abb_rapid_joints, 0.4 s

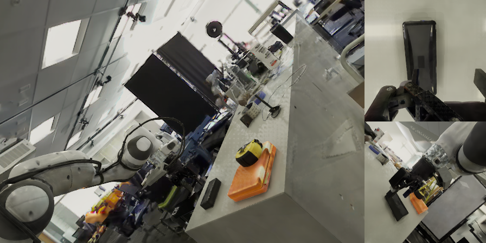R joints 19 19 8 -97 -3 115 13, 578 283 66, -2 -2 -100, -24 97 -2, 76. Camera 229 -534 345, 55 83 -7, 52 -41 -75
MoveAbsJ [19.4,19.4,7.7,-97.4,-3.4,115.2,13.0], vmax, fine, tool0;
g_MoveTo 75.5;

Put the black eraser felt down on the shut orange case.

MoveAbsJ [17.0,16.8,7.6,-101.4,-2.3,117.8,8.1], vmax, fine, tool0;
g_MoveTo 75.6;
